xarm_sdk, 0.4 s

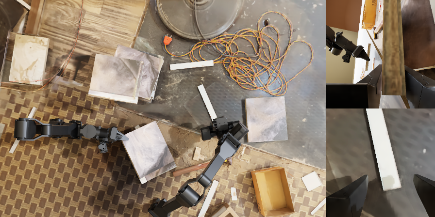R 494 -271 42, 33 38 -87, 77 -64 1, 56. L 166 21 95, 41 -87 -27, -30 15 -94, 17. Camera 320 -73 1537, 4 3 -100, 63 -78 0
right.set_servo_cartesian([493.5, -270.8, 42.5, 179.4, -30.1, 50.4])
right.set_gripper_position(553)
left.set_servo_cartesian([166.4, 21.4, 95.2, -106.0, -11.8, -151.6])
left.set_gripper_position(171)

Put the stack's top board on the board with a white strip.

right.set_servo_cartesian([493.5, -270.6, 42.3, 179.4, -30.1, 50.4])
right.set_gripper_position(558)
left.set_servo_cartesian([166.1, 21.6, 77.0, -106.2, -12.2, -151.4])
left.set_gripper_position(153)
